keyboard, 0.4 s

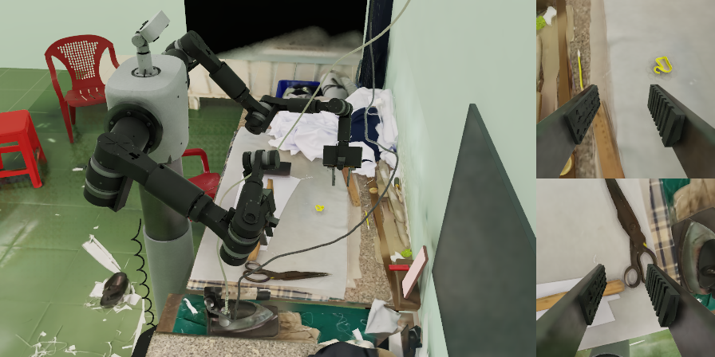R -6 1165 1367, 19 98 -9, -40 0 -91, 39. L 276 1207 1733, -7 81 -59, -96 10 25, 48. Camera 1297, 0 56 83, 100 0 0

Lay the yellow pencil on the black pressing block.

L> d70 f24 s75 k2 q20 l1 x12
